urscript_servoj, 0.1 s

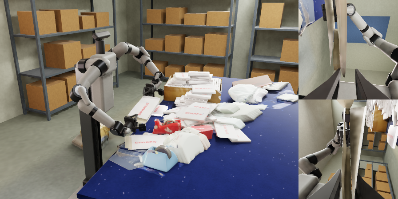R joints -9 70 -38 -98 88 47 -80, 296 -148 202, 9 96 25, 3 25 -97, 17. L joints -36 74 -59 -114 104 53 -47, 271 68 272, -16 -98 -11, -2 -11 99, 21. Camera 896 -1603 891, -31 89 -34, 94 33 0
servoj([-0.1533, 1.2176, -0.6683, -1.7148, 1.5402, 0.8174, -1.3984]) # right
rq_move(208) # right
servoj([-0.6297, 1.2866, -1.0265, -1.9918, 1.8064, 0.9226, -0.8138]) # left
rq_move(195) # left

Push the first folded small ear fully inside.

rq_move(219) # right
servoj([-0.6186, 1.3466, -1.0546, -2.0535, 1.7599, 0.9073, -0.8484]) # left
rq_move(190) # left
